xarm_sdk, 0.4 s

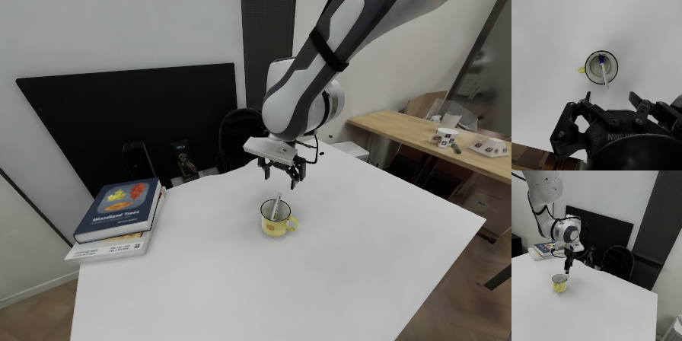R 647 82 153, 0 -1 -100, 91 42 0, 88. Camera 274 387 537, 71 -41 -57, -51 -86 -2
arm.set_servo_cartesian([647.0, 82.5, 152.7, -179.9, 0.3, 115.1])
arm.set_gripper_position(850)

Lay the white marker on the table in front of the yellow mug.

arm.set_servo_cartesian([641.6, 86.7, 139.1, -179.9, 0.3, 117.6])
arm.set_gripper_position(710)
